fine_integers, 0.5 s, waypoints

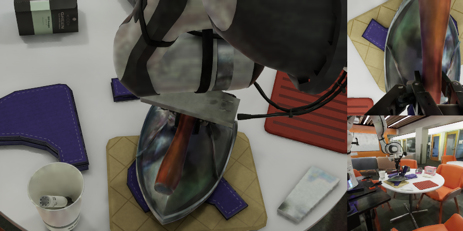R 534 82 132, 1 0 -100, 34 94 0, 31. Camera -14 191 871, 60 -9 -79, -5 -100 8
53433,8206,13209,5364,30887,-28,3124

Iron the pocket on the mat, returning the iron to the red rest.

50261,11137,13485,5122,30721,208,16
